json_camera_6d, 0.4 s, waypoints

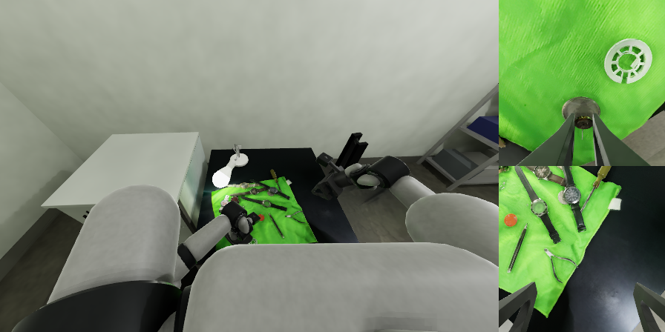R 283 78 625, -34 33 88, 74 -49 47, 89. L -44 318 647, 1 71 70, 72 48 -49, 16. Base. Camera 709, 0 -70 -71
{"right": {"position": [0.283, 0.078, 0.625], "rotation": [-0.585, -0.807, 0.077, 0.736, -0.489, 0.468], "gripper": 0.089}, "left": {"position": [-0.044, 0.318, 0.647], "rotation": [0.691, -0.512, 0.510, 0.722, 0.484, -0.494], "gripper": 0.016}, "base": [0.000, 0.000, 0.000]}

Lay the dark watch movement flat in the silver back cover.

{"right": {"position": [0.283, 0.077, 0.625], "rotation": [-0.585, -0.807, 0.076, 0.736, -0.489, 0.468], "gripper": 0.089}, "left": {"position": [-0.047, 0.315, 0.655], "rotation": [0.686, -0.508, 0.521, 0.727, 0.485, -0.486], "gripper": 0.012}, "base": [0.000, 0.000, 0.000]}
